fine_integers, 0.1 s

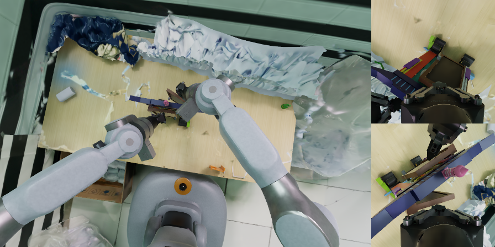R 640 79 224, 19 39 -90, 52 74 43, 0. L 545 124 223, 38 -18 -91, -39 86 -33, 0. Camera 473 15 987, 6 2 -100, 15 -99 -1
63956,7913,22409,8856,28668,6757,0,54461,12395,22317,-6525,27030,-3796,0

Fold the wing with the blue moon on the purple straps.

63658,8361,22306,9555,29466,7457,0,54460,12396,22316,-6512,27029,-3784,0
